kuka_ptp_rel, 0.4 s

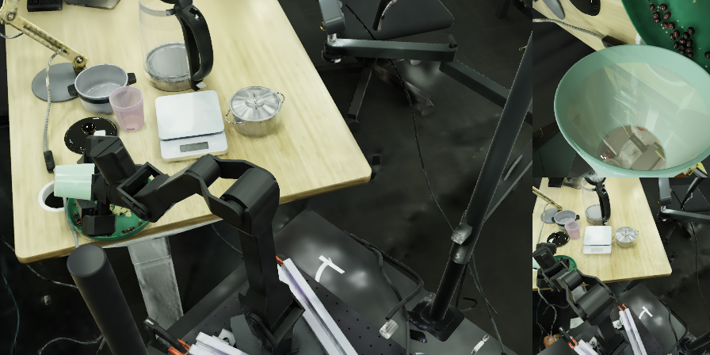R joints 37 97 46 25 0 126, 378 283 96, 73 54 -42, -63 27 -73, 66. Camera -490 167 1010, 63 -19 -75, -29 -96 0

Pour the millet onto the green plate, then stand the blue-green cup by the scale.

PTP_REL {A1 -4.32, A2 -4.98, A3 -4.07, A4 -2.06, A5 0.44, A6 -40.15}
GRIP(60.8)
